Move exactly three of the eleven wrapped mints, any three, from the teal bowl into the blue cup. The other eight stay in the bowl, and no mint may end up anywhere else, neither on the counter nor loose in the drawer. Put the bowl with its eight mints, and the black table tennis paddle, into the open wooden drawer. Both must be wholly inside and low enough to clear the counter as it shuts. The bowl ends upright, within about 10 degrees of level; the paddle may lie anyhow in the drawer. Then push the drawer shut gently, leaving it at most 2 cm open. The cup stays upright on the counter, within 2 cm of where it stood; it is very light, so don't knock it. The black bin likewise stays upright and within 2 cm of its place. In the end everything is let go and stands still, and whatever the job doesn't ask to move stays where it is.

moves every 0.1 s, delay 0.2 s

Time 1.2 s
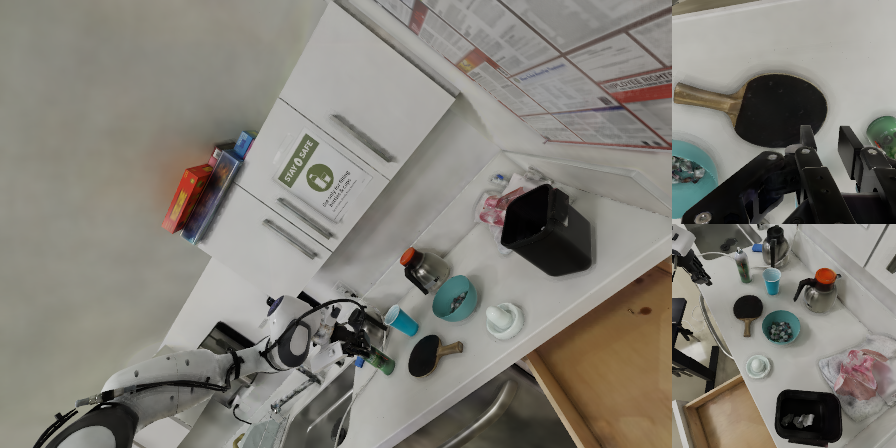C504 R416597450502597525409491540024e360484343

R541508520498483493500
R544509522498480493500
R538507519499483494500
R542508520498482494500
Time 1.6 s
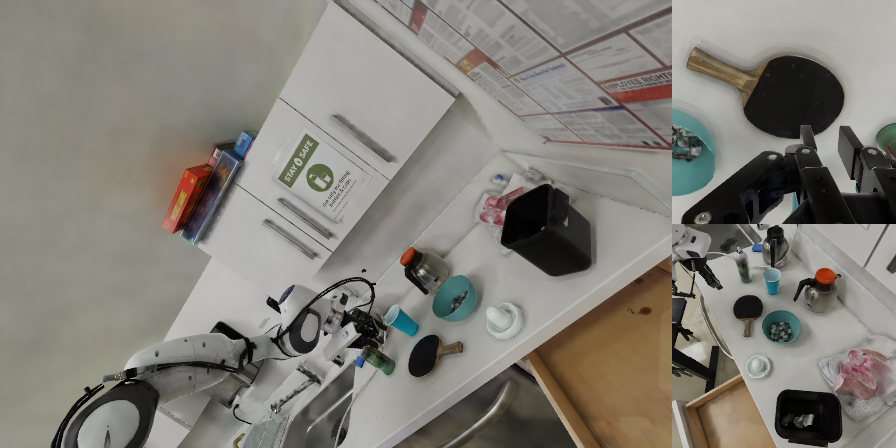C504 R426599455502597524403496524024e366484351

R544509521498480493500
R537507518498484494500
R541509519497482494500
R544510521497480493500
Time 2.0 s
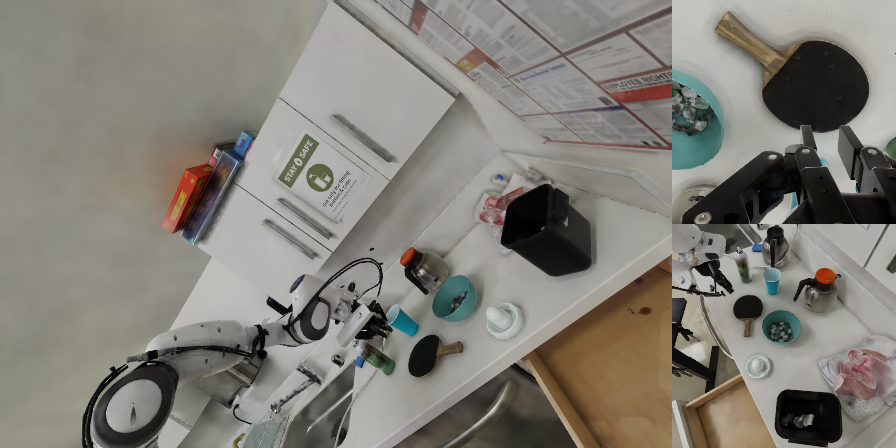C504 R436601459504597524400502506024e372486358

R537508517497483495500
R540509518497482495500
R542510519496480495500
R536508516496483496500
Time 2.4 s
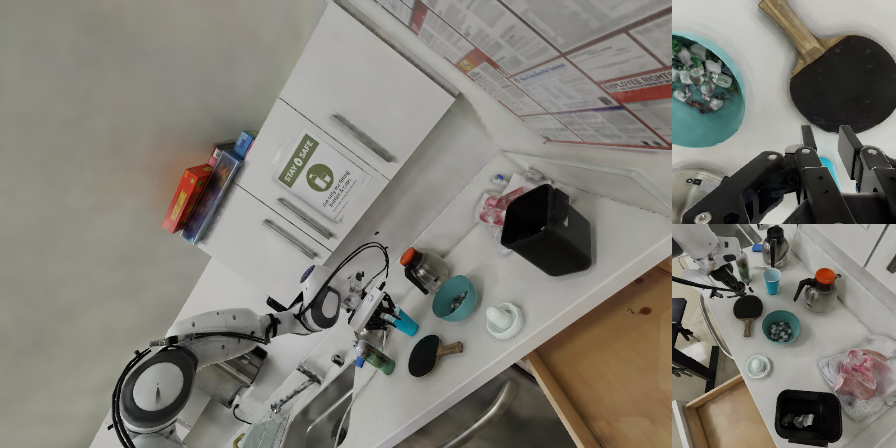C504 R446604464505597523401508489024e377488365

R539511517496482496500
R541513518495480495500
R535512515496483496500
R537515517496482496500
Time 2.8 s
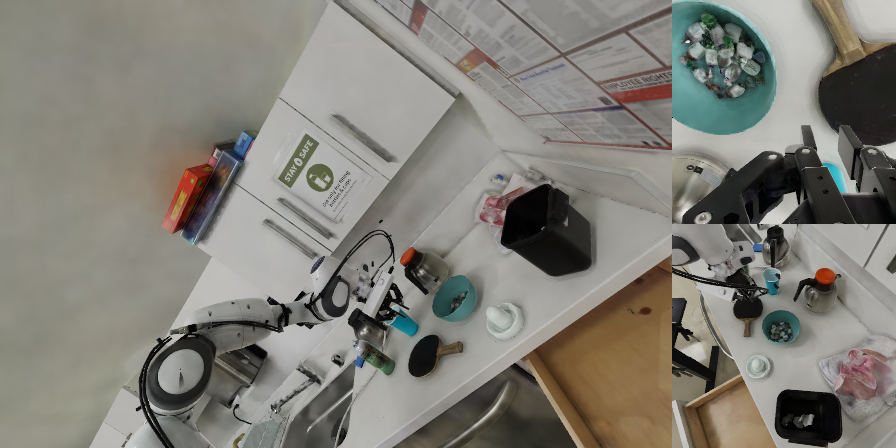C504 R455607468507597522405513472024e383492372

R539517518495480496500
R534514516496483497500
R537517518496482497500
R539519520496481496500
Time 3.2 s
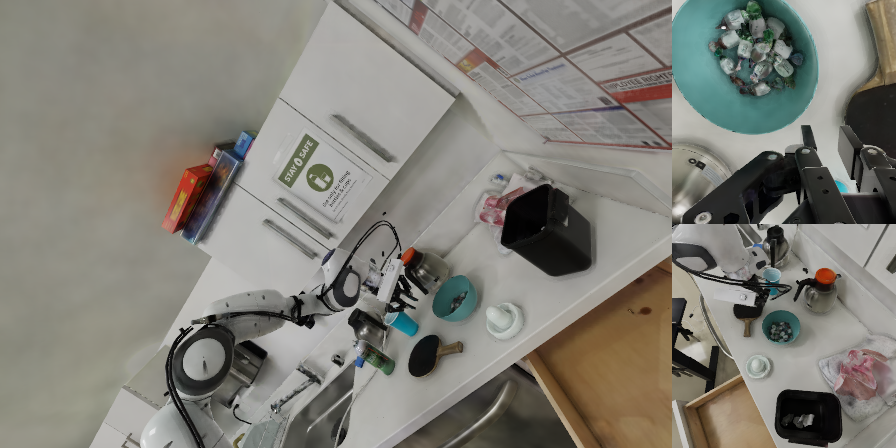C504 R465611471508598520412516456024e389497378

R535518518496483497500
R537521519496482497500
R538523520496481497500
R536521518496482497500
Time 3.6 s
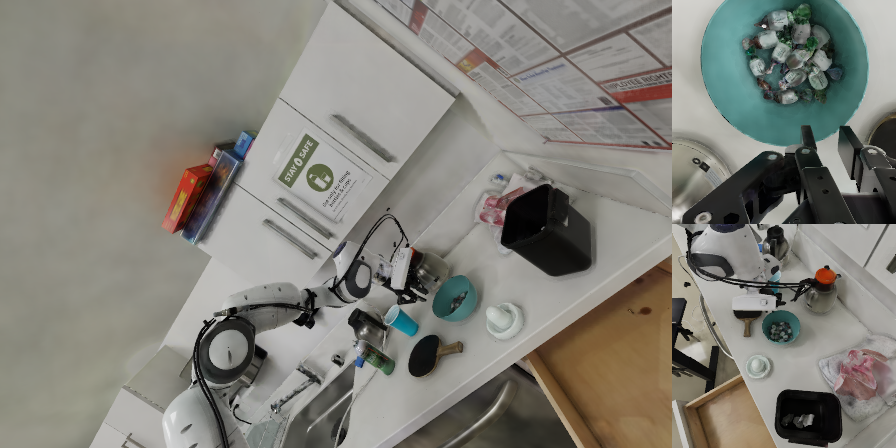C504 R475616475509598519421519441024e396503384

R534520517496483498500
R530518516497485498500
R527516515497487498500
R523514513498489499500
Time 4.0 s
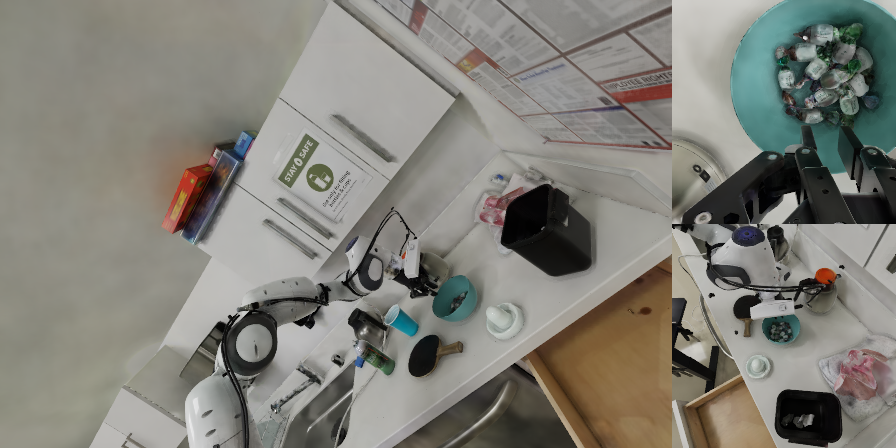C504 R484622479510598517433519428024e402511388

R519511511498491499500
R514507508498493500500
R513506506498494500500
R511505506498494500500
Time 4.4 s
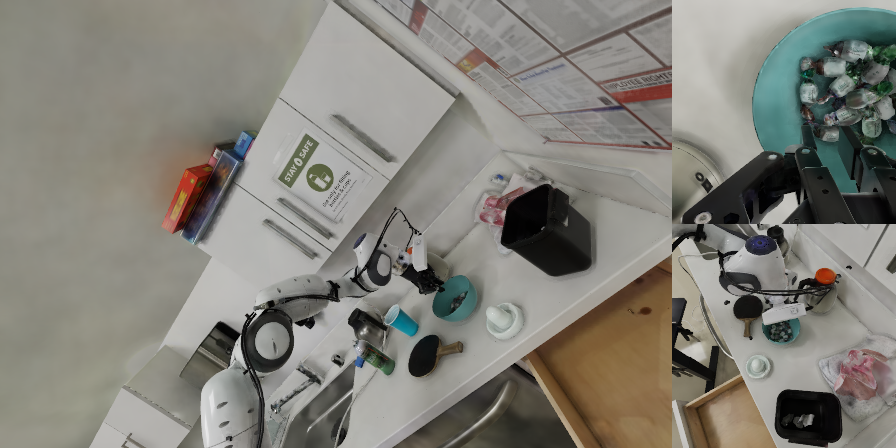C504 R489625482510598516441519422024e407517391

R512506505498494500500
R511506505498495500500
R512507505499495500500
R510506504499495501500
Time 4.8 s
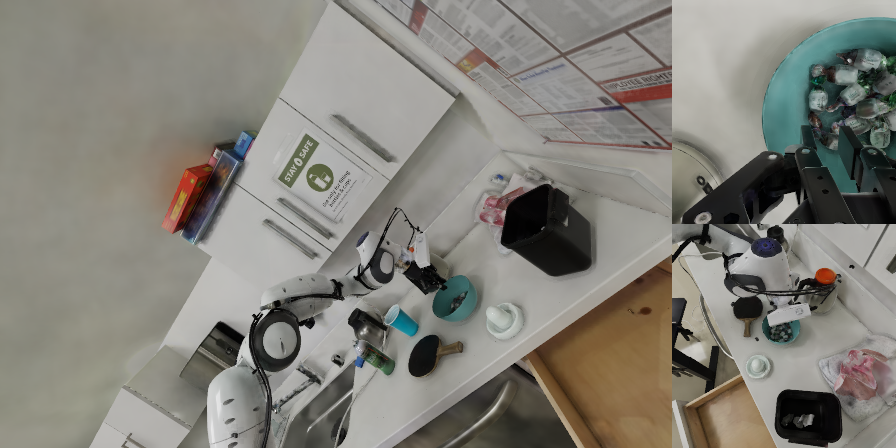C504 R492627483511598516445519419024e408520392

R508504503499496501500
R506503502499497501500
R504501501
R503501501
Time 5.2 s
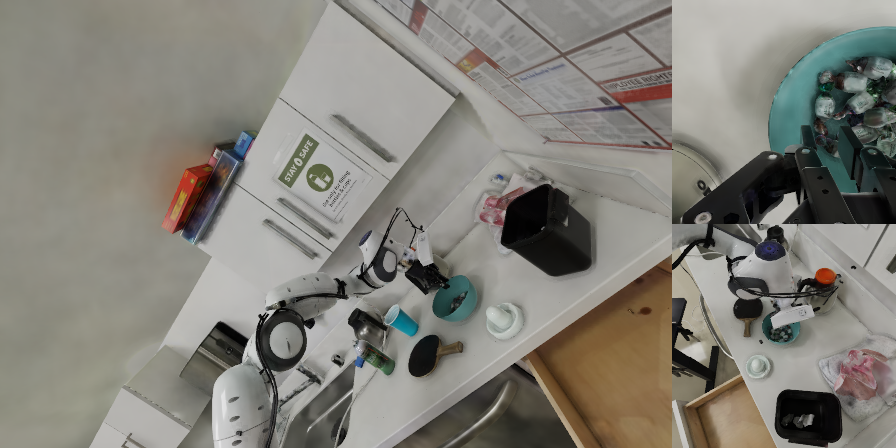C504 R494628484511598516447519417024e410522393

R503501500
R503501500
R503501500
hold
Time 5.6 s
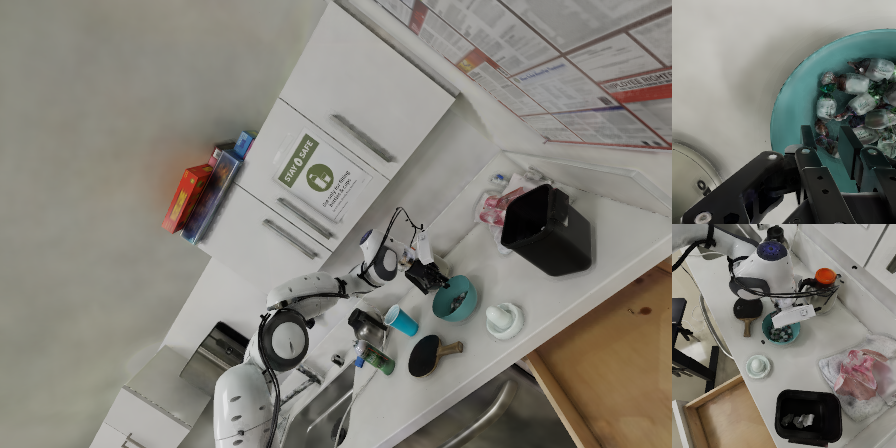C504 R494628484510598516448518417024e410523393

hold
hold
hold
hold
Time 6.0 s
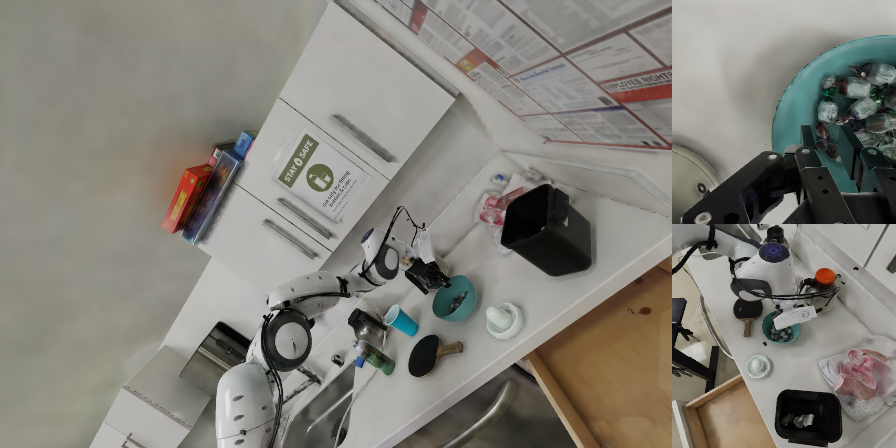C504 R495628484509598515448518416024e411524393

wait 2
R499510498
R499519497
R500529496
R501533496
R503528497
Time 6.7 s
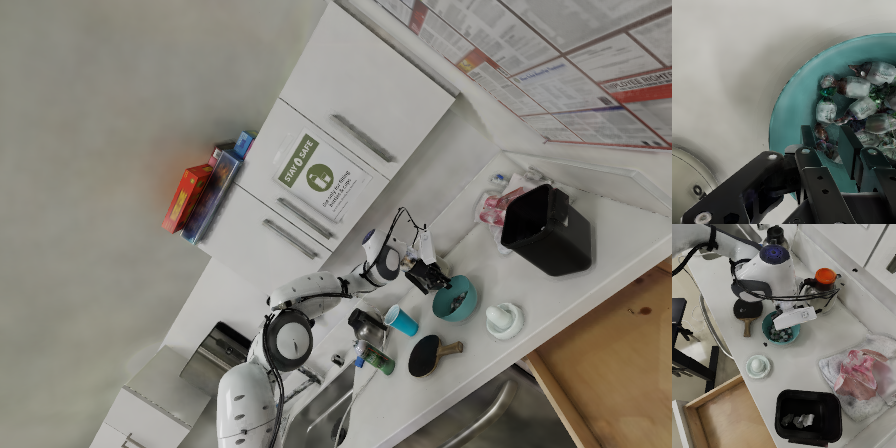C504 R494631484508599515448517416024e412525394

R504524499
R503519500
R503512501502501498500
R503510501502501498500
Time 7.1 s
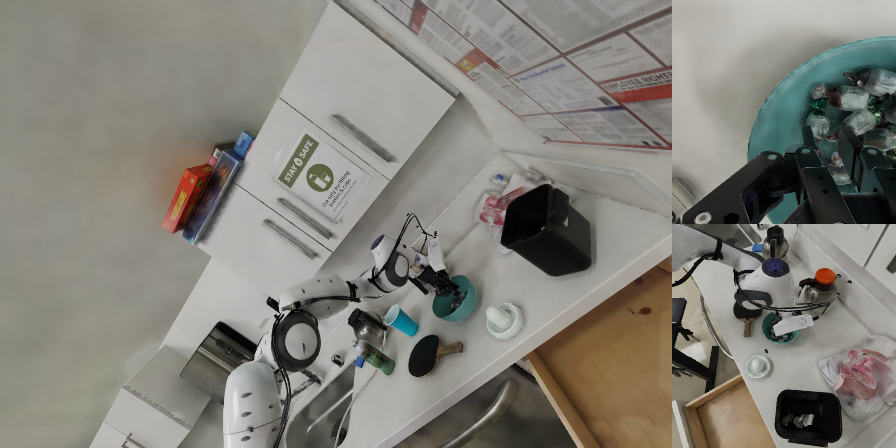C504 R494640482507599513448515416024e413529395

R503509502502501498500
R504509502502501498500
R504510502502501498500
R504511502502501498500
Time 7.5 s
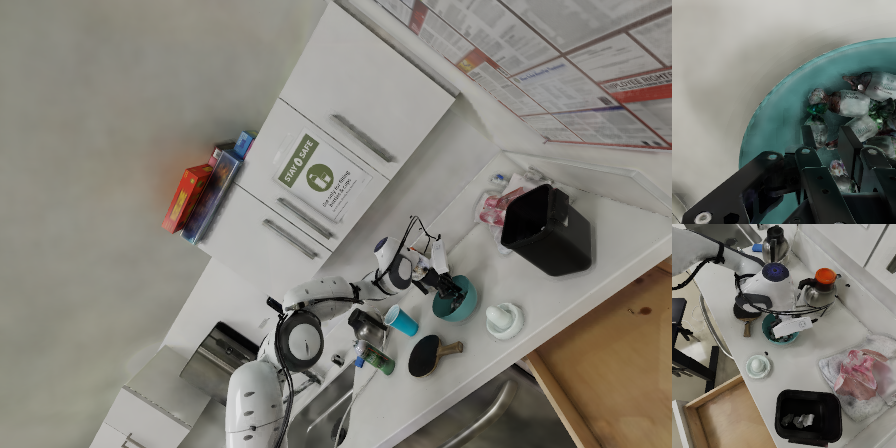C504 R494643482507599513448515416024e414530395

R504511503503501497500
R504509503502501497500
R504509502502501498500
R503508501
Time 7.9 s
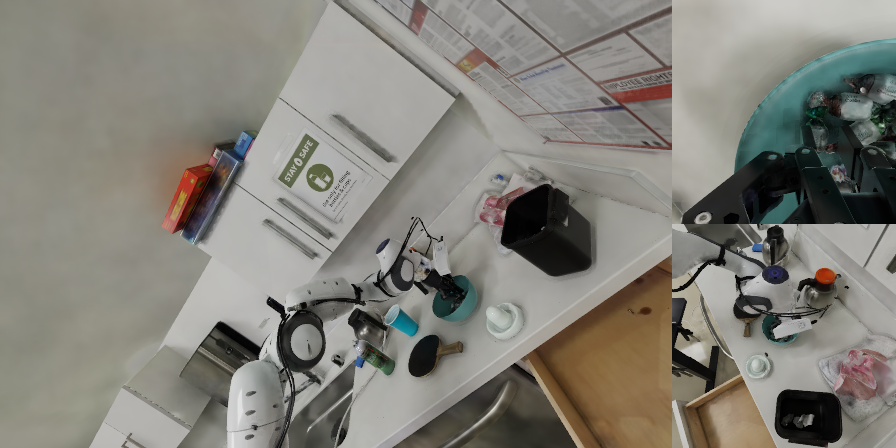C504 R494644482508599514448515416024e414531395

R503508501
R503508501
R503508501
R502508500
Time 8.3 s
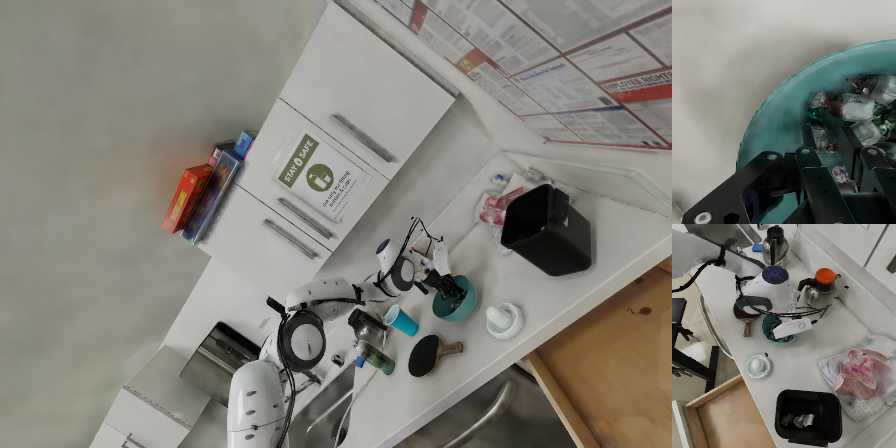C504 R494644482508599514448516416024e414531395

R501506499
R500506498
R498504498
R498500500
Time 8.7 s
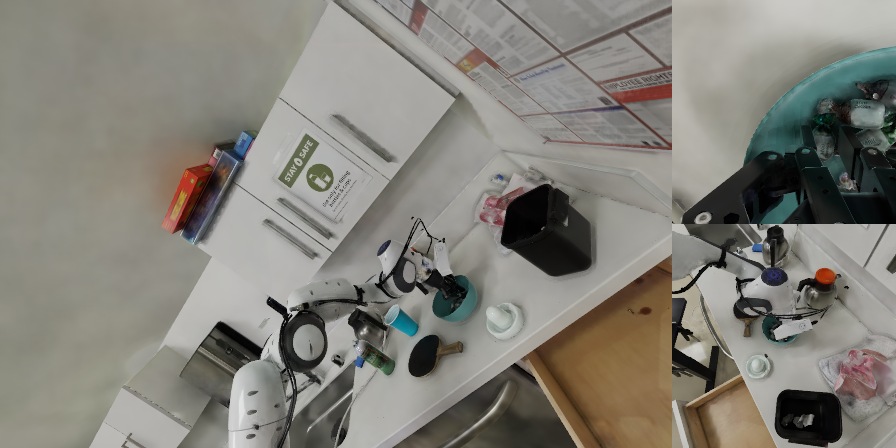C504 R495646483509598515448518416024e414532396

R498498500
R498498500
R498498500
R498498500
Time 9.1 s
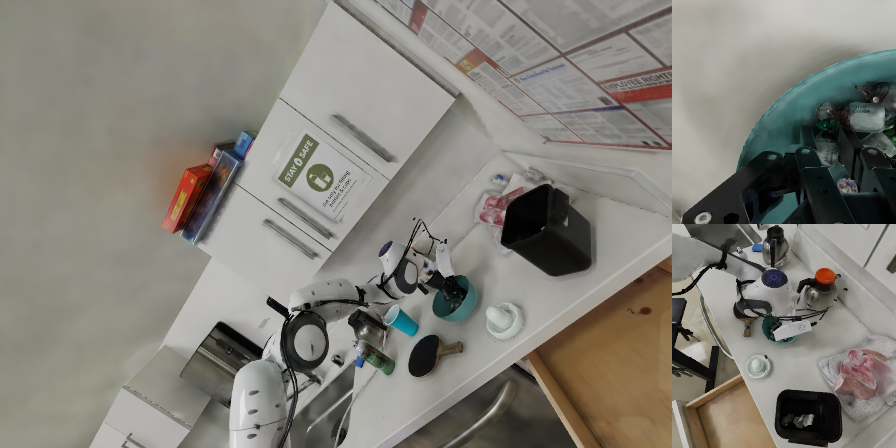C504 R495647482509598515448518416024e415532396

R498498500
R498498500
R498498500
R498498500
R498498500
R498498500500500500476
R498498500500500500476
R498498500500500500478
R498497500500500500483
R498490500500500500483
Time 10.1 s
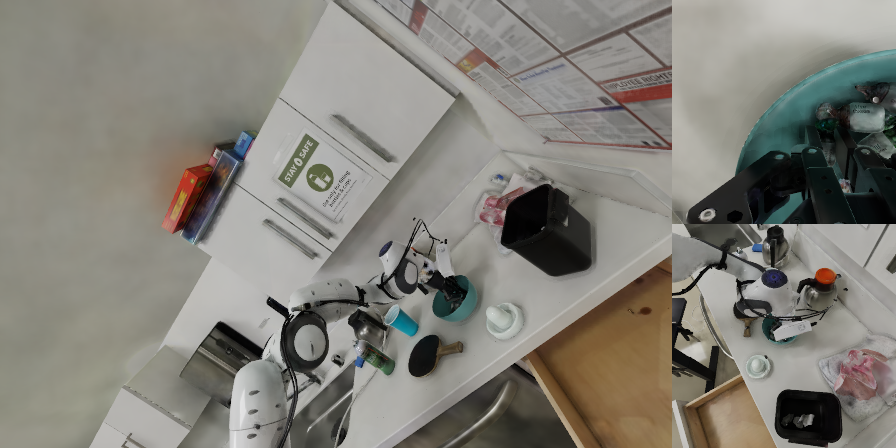C504 R495647482509598515448518416017e415532396

R498482500500500500483
R498471500
R498461500
R498448499
R496440496
R495451494
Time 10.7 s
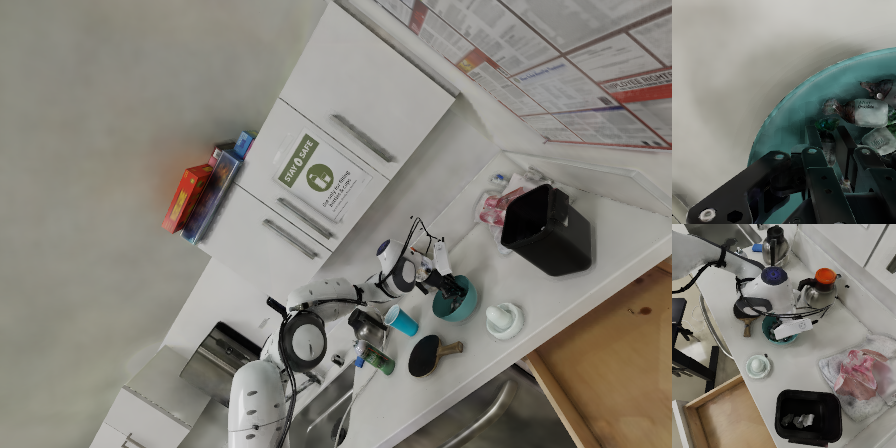C504 R496643484510598516448519417017e414531395

R494465493
R493479492
R493488492
R493490492
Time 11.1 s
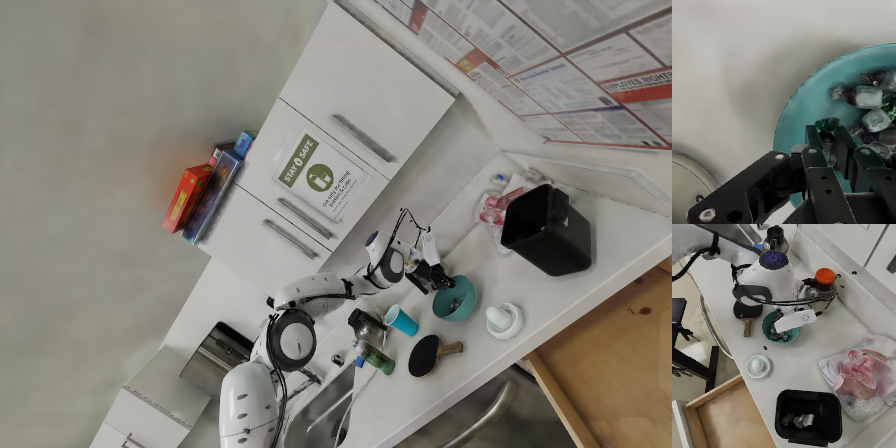C504 R497632484511598517449520417017e412526394

R494489493
R495488495
R497489496
R498493498
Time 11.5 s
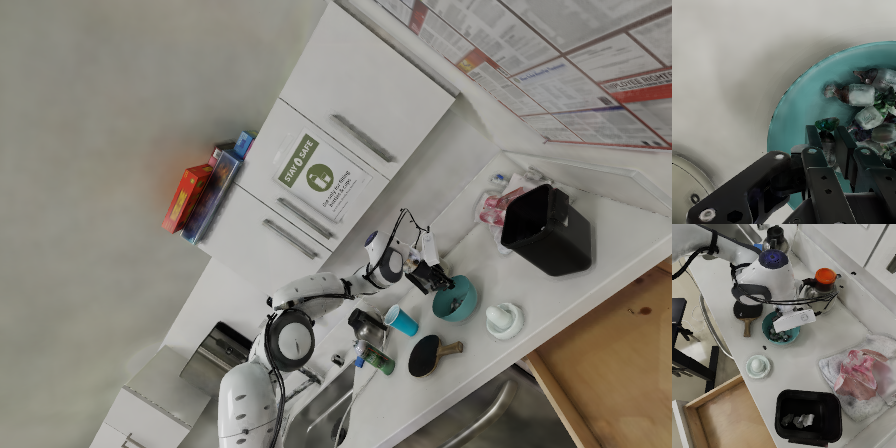C504 R496632483510598516448518416017e412525393

R499498499
R499502500
R500504500
R501503501
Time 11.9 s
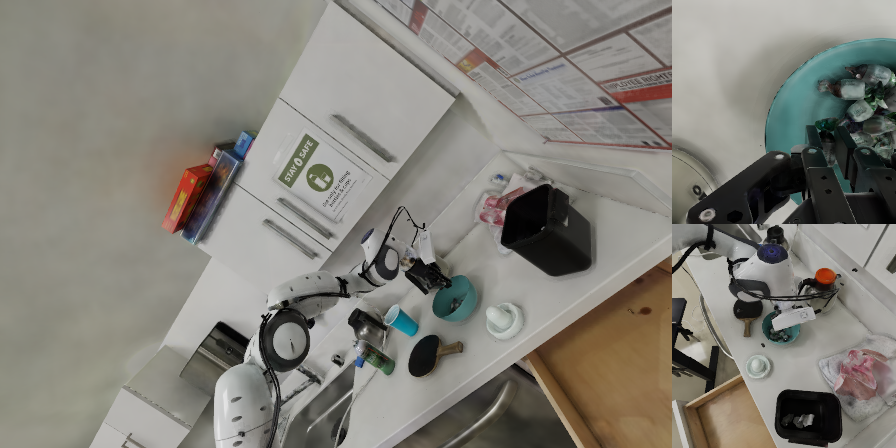C504 R495629482509598515448517416017e411523392

R502501502
R503500502
R503500502
R502500502
R502500503
R502500503
R493494508503501499490
R485489513506502499490
R469478520510504500490
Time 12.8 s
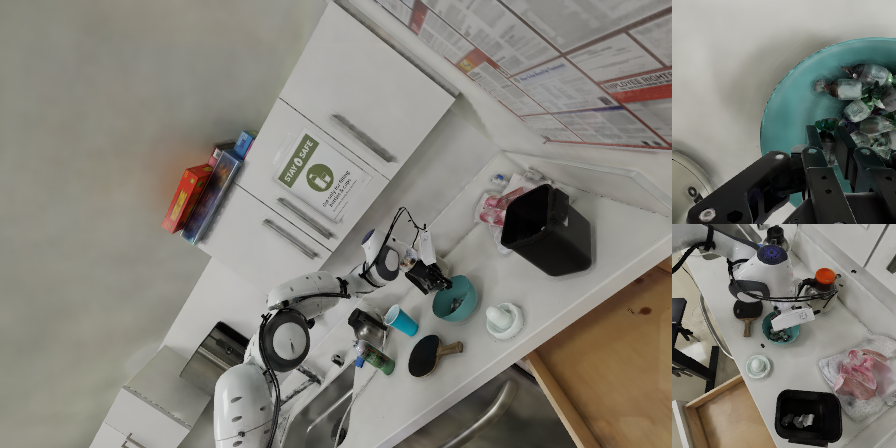C504 R494629482509599515448517416017e411523392

R455470523513505500490
R449469521513505501490
R448471516512505502490
R451475512510506502490
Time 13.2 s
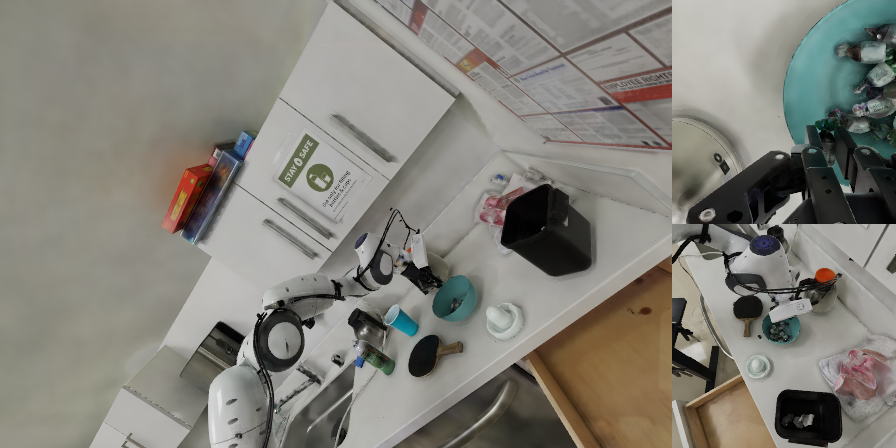C504 R488624490511596524446526420017e409519391

R453480511508506502490
R453484512507506502490
R453486513507506502490
R454489515506506502490
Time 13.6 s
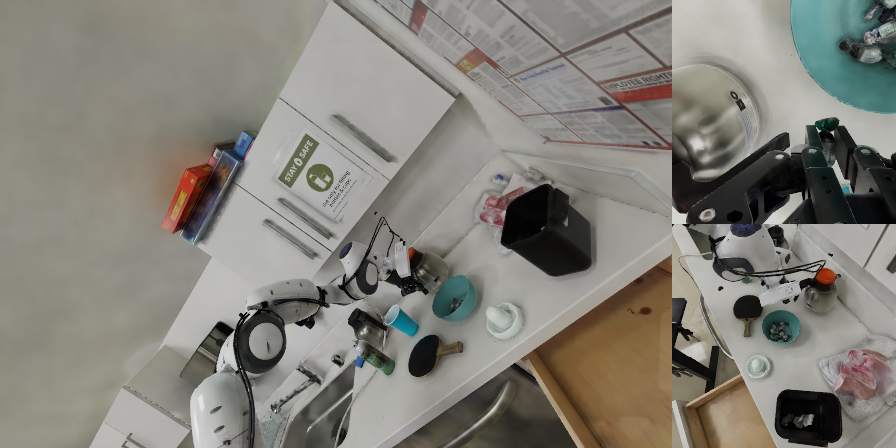C504 R475616498511594533442533425017e403512389

R454491515505507502490
R455493515504507502490
R455495516503507502490
R457496515503507502490
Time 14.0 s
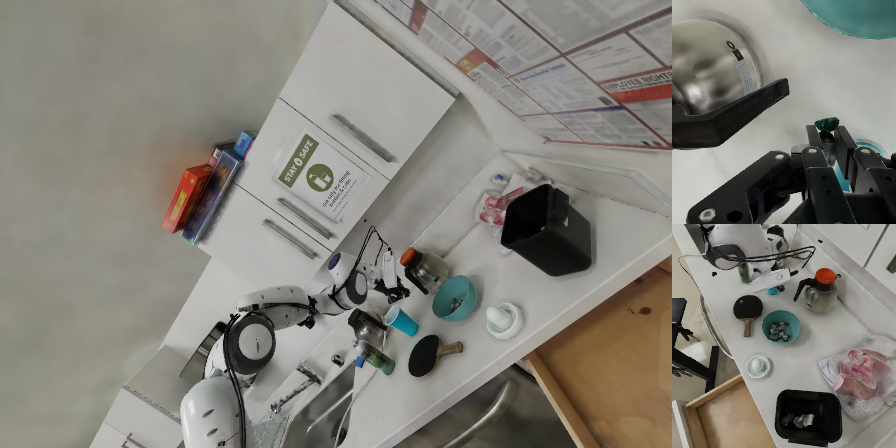C504 R461613505511592538438536430017e397508389

R460497515502506502490
R461498515501506501490
R462499515501507501490
R465499514501506500490
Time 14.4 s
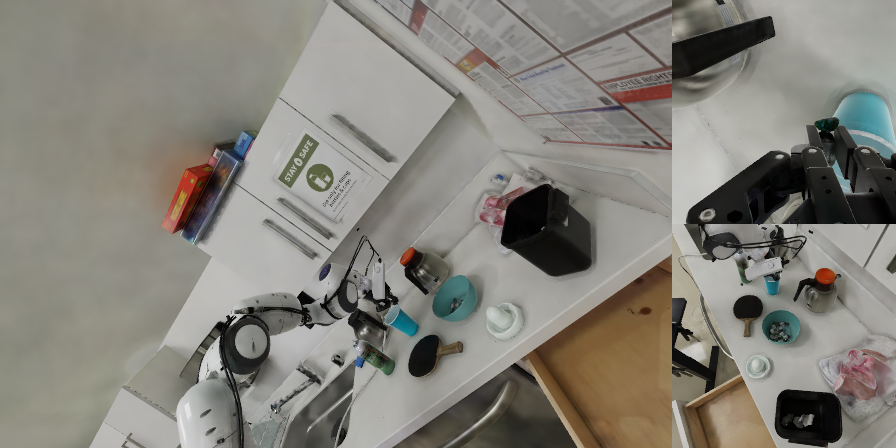C504 R447613512510591540433536435017e392507392

R474510509497505501490
R484518504493504501490
R493523500491503501490
R500525500490502501490
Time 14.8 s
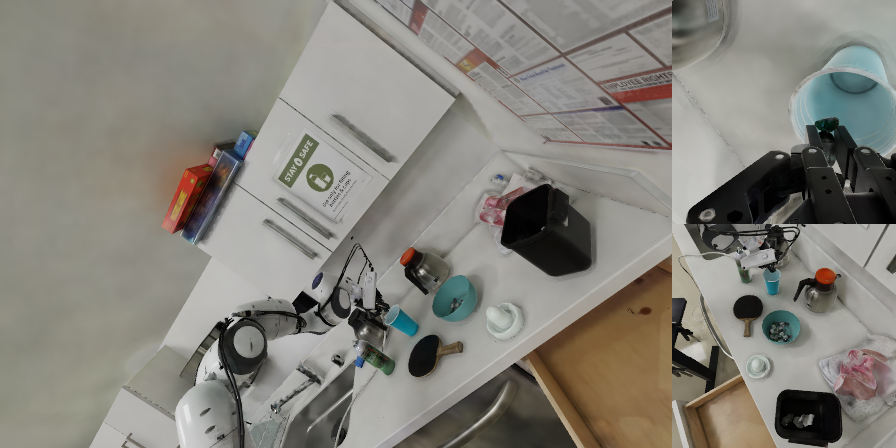C504 R435613518509591540430534438017e388507395

R504522502490502501490
R505519503491501501490
R505516503492501501490
R504514503493501501490
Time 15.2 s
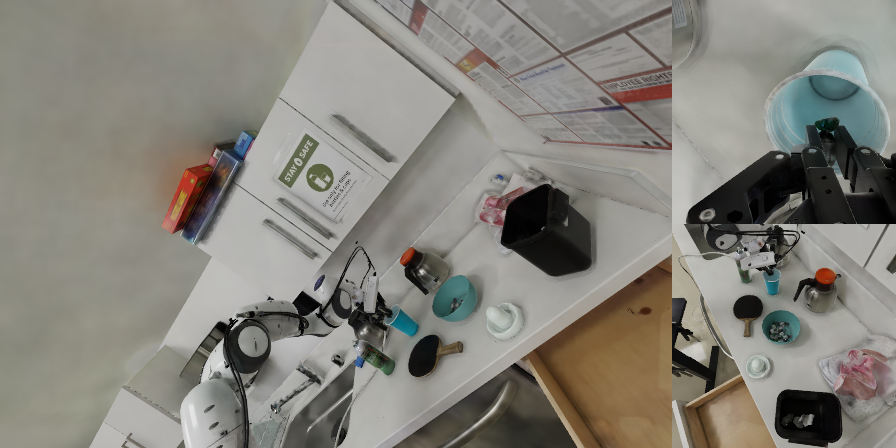C504 R433619517508595532428527436016e387510397

R504514503493501500490
R504510503495500500490
R503510503493500500490
R503511503491500501490
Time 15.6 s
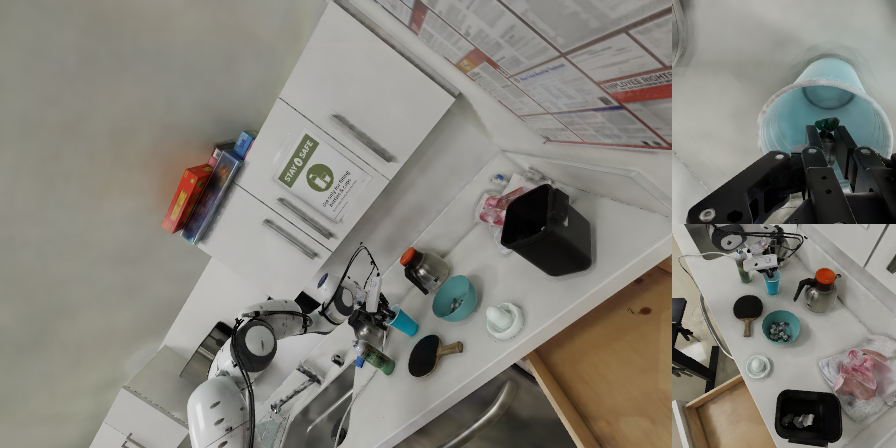C504 R433623517506596527427523435016e388513400

R503509503492500500490
R504507505495500500490
R503505504496500499490
R503504503497501499490
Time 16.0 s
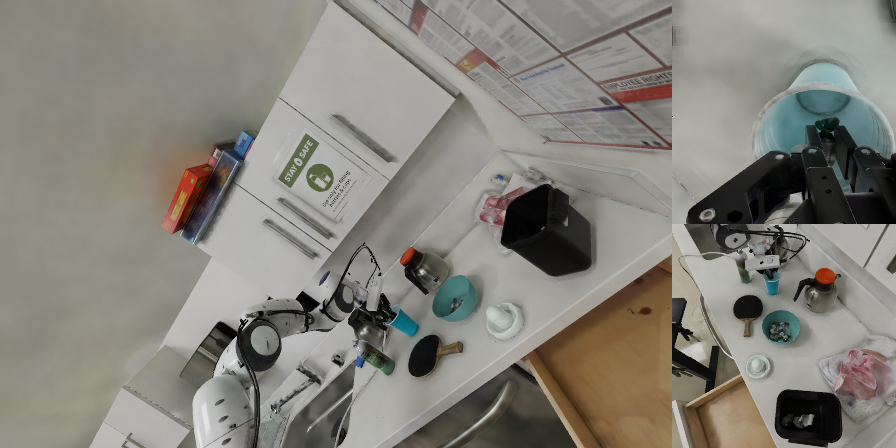C504 R433625516505598521427518434016e389515402

R503503502
R502503502
R502503502
R501502502
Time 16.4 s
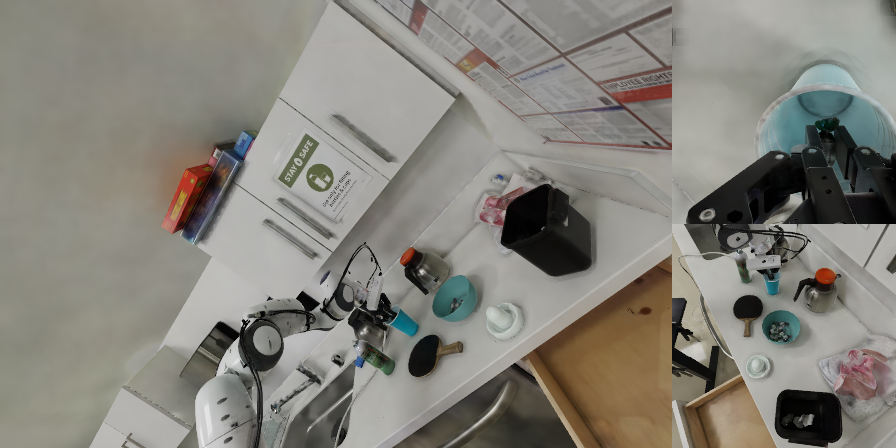C504 R434625517505598520427517434016e389516403

hold
hold
hold
hold
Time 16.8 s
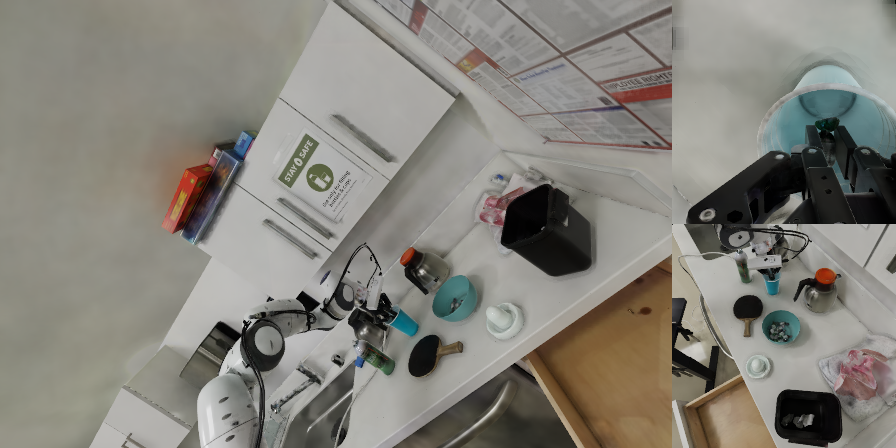C504 R434626518506598518427517434016e388517404

hold
hold
R499499499500500501514
R499499499500500501510
R499496499504500500510
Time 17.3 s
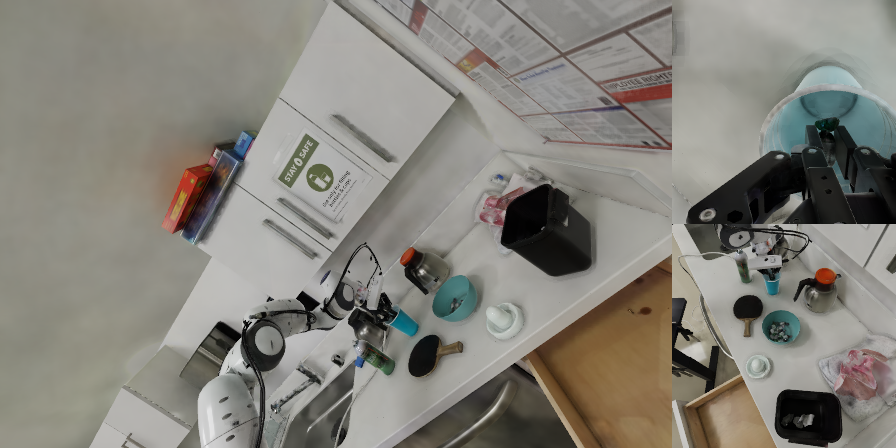C504 R434626518506598518427517434016e388518404

R499492500508500499500
R500476500515500497500
R499461497520500496500
R507461483518501497500
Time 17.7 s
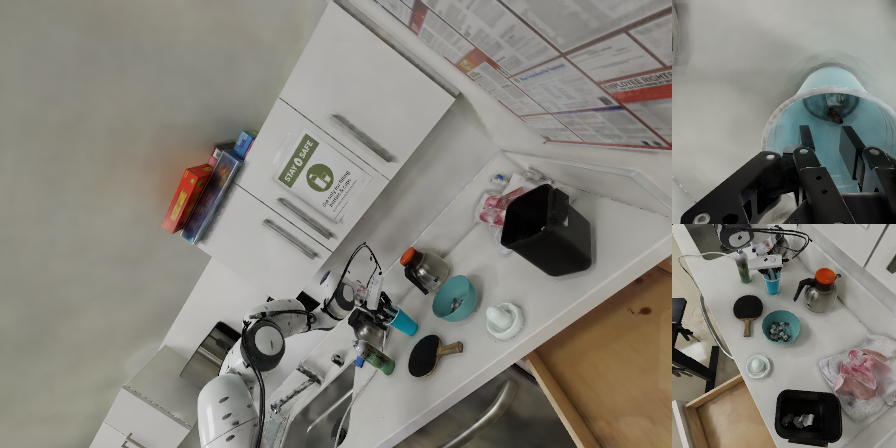C504 R435625519507597521427520435026e388517403

R516467468513501499500
R520477463508501500500
R525488460504501502500
R526496460502502502500
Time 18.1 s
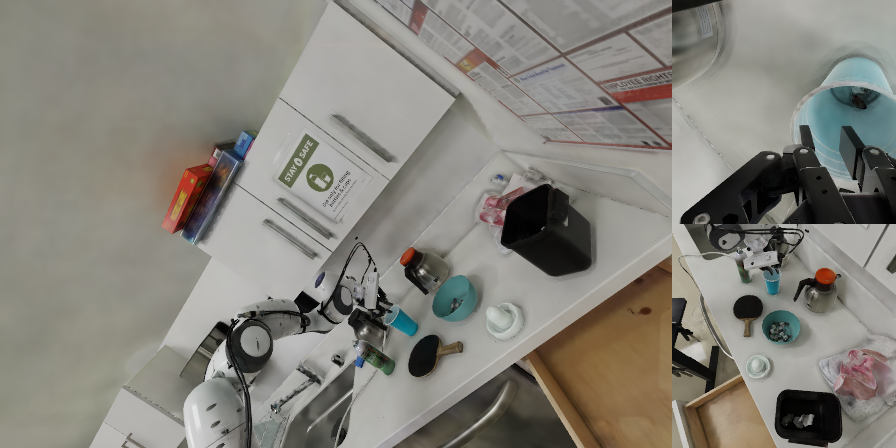C504 R439616518512593535426532441026e388510398

R527500461501502502500
R528503462500502503500
R528503462500502503500
R528503463499502503500
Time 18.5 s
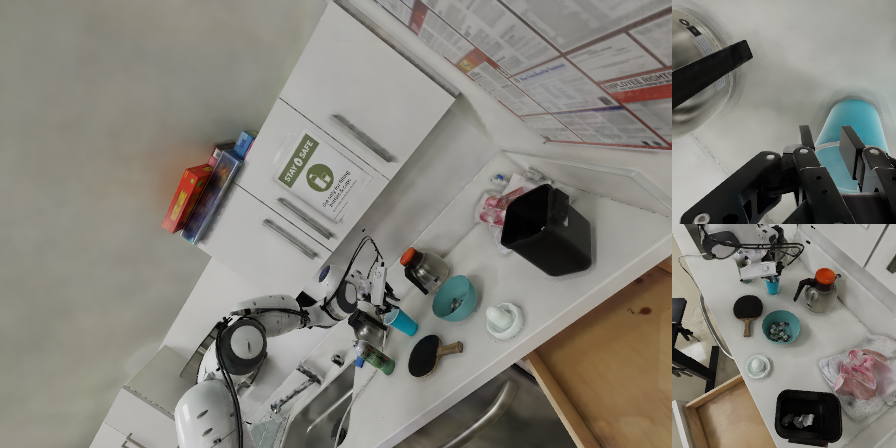C504 R449615507511593534423530444026e391507392

R527503462497502504500
R526504462495501504500
R526504463495501505500
R527505464494502505500
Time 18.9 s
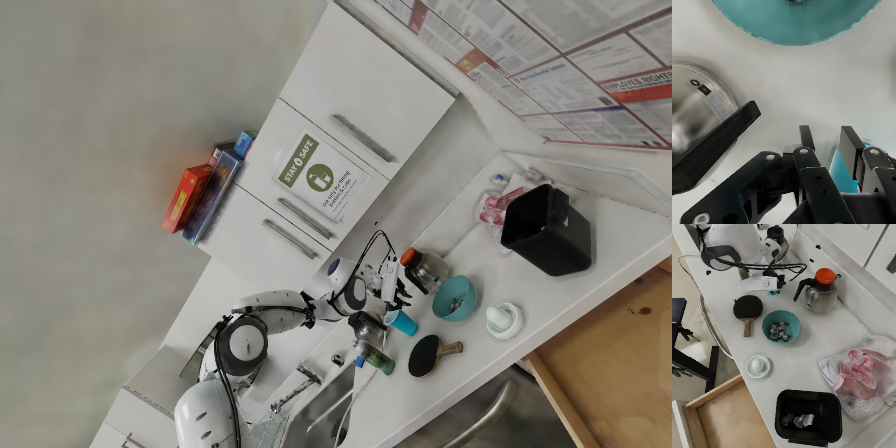C504 R460618497511594531419527447026e395506389

R530506466493502505500
R531508468492502505500
R532511471491502504500
R534515472490502504500
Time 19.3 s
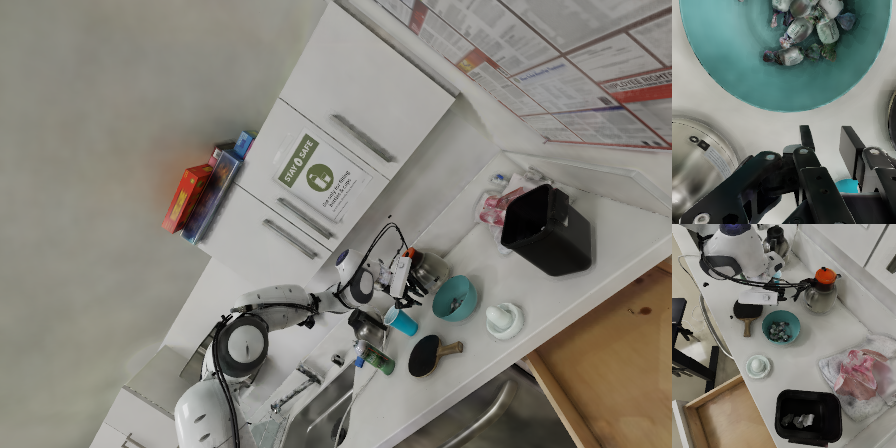C504 R468620485507597523416518450026e398507387

R535517473489501504500
R535518475490501504500
R532516479491502503500
R528514484492501502500
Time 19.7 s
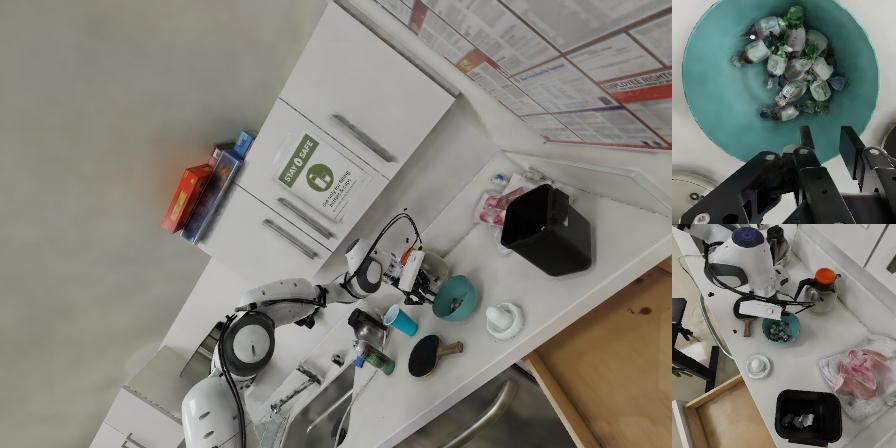C504 R477624475503599512413508451026e402510387

R523511488493501502500
R519509491495501502500
R514506495497501501500
R512505496498501501500
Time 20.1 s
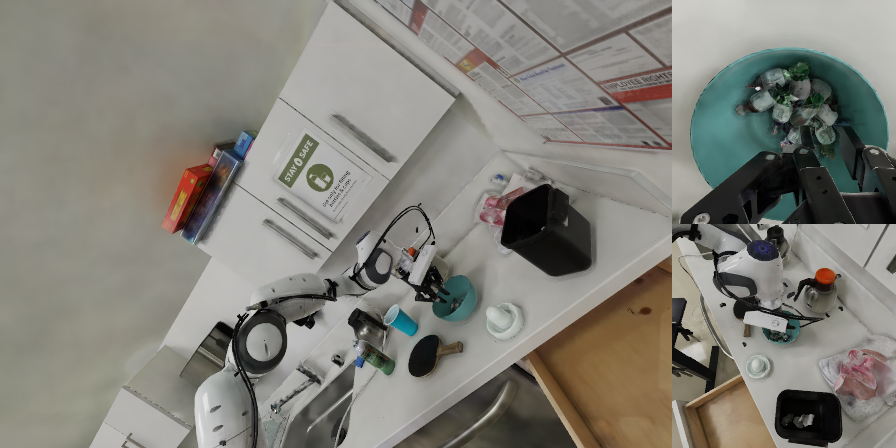C504 R484627468500600504412502453026e406514389

R511505496498501501500
R510504495497501501500
R511505494
R511505495497501500500
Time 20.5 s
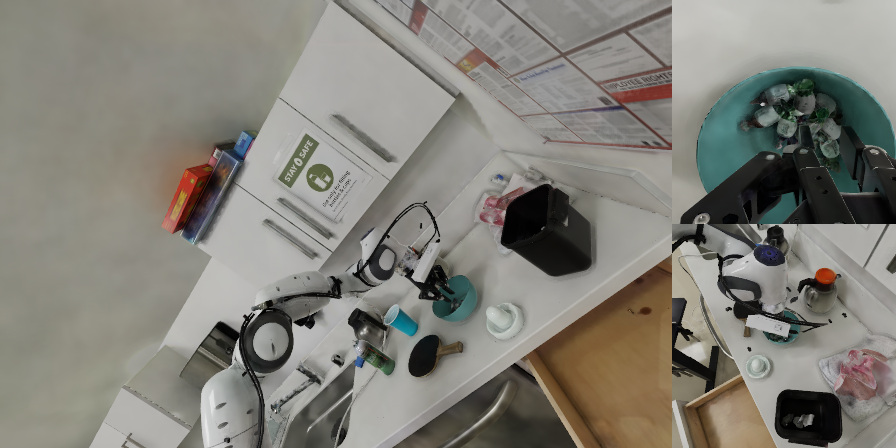C504 R487628467498600501411499454026e408517390

R511505495
R509504496
R506503498
R504502499
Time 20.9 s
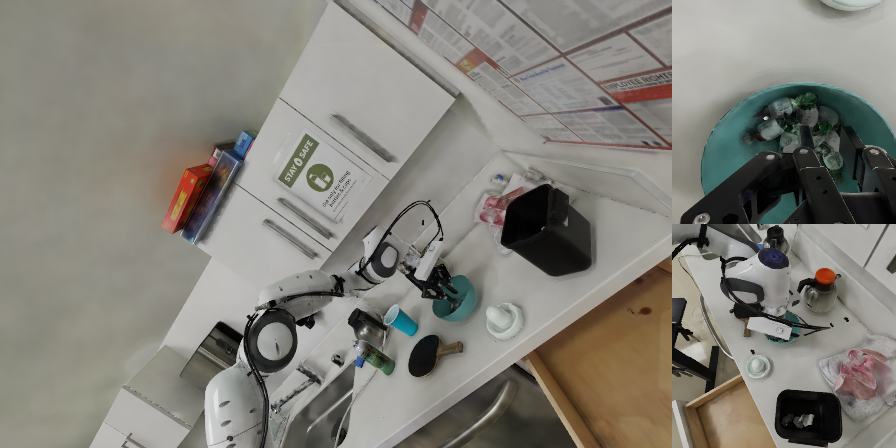C504 R489629465498600498411497455026e409519391

R503502500
R503501500
R503502500
R502502500
R501501500
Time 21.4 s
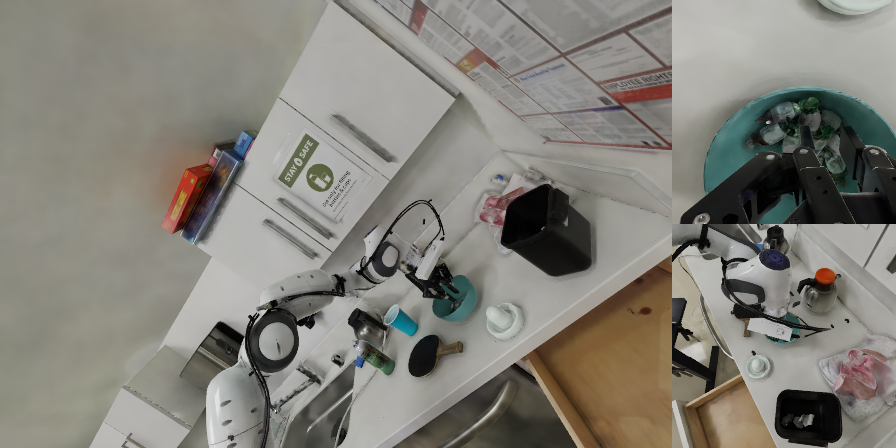C504 R490630464498600498411497455026e409519391

hold
hold
hold
hold
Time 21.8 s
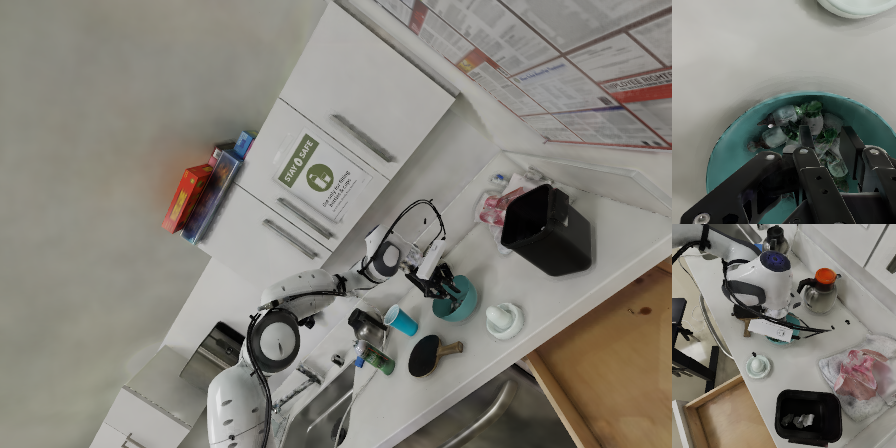C504 R491630464498600497411497455026e410520391

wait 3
R499510499
R499518499
R499519499
R500521500
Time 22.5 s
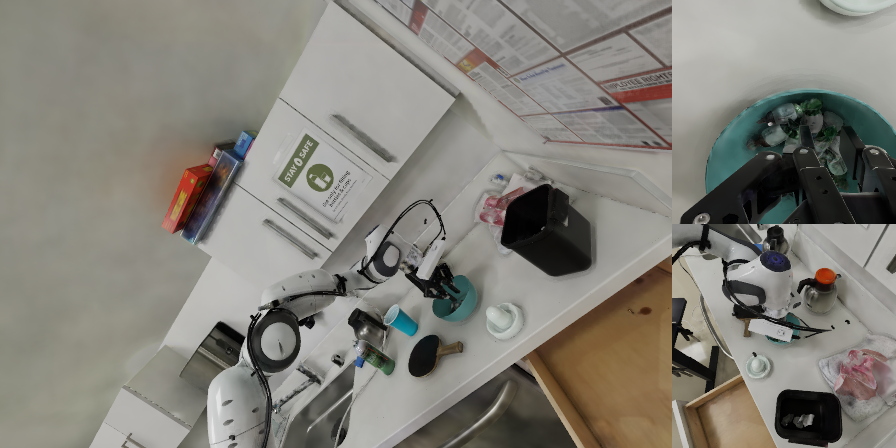C504 R490631464498600497411497455026e410520391

R502520502
R503515503
R504513504
R504512504
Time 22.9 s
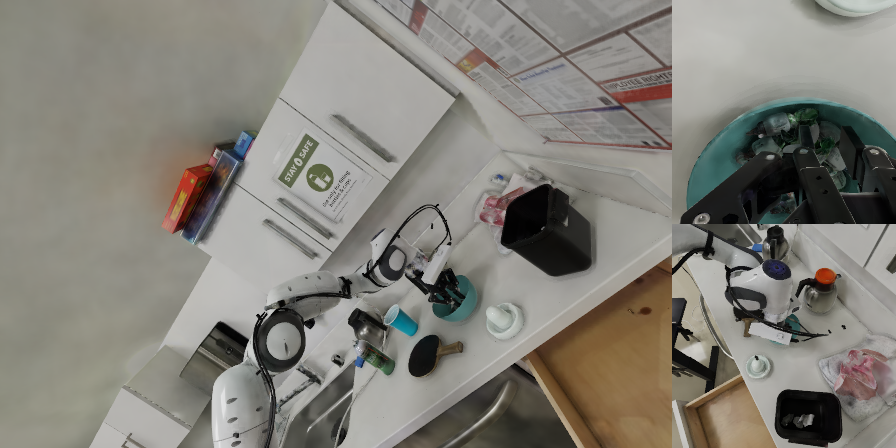C504 R489636463496600496411495455026e411522392

R504512504
R504512504
R504512504
R504512504
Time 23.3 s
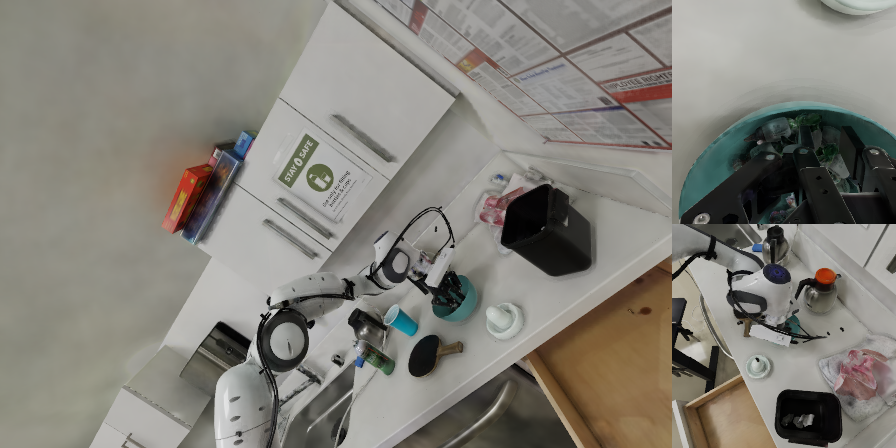C504 R489639463496600496411495455026e412524392

R504510504
R505507504
R505504504
R505503504
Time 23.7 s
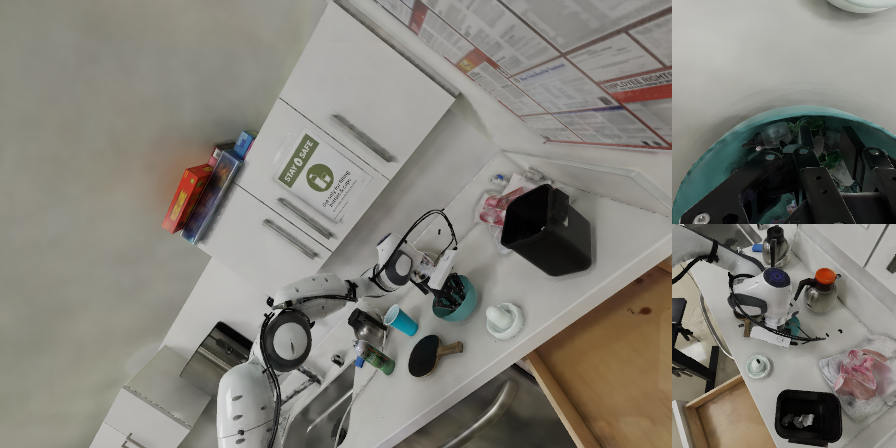C504 R489642463496600496411495455026e412525393

R505502504
R505502504
R503502502
R501502501
